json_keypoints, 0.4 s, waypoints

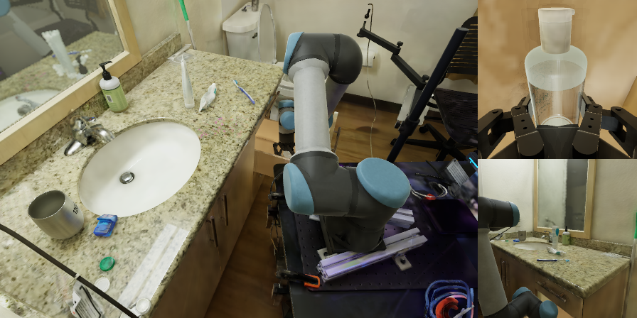R 551 64 -383, -39 -8 -92, -35 -91 23, 54. Camera -353 322 618, 67 -1 -74, -1 -100 0
{"arm": {"points": [598.4, 73.5, -272.8, 564.2, 98.1, -391.1, 538.5, 30.3, -374.4]}}

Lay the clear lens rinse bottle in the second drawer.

{"arm": {"points": [598.7, 75.5, -276.4, 567.3, 107.3, -396.5, 536.0, 25.0, -376.2]}}
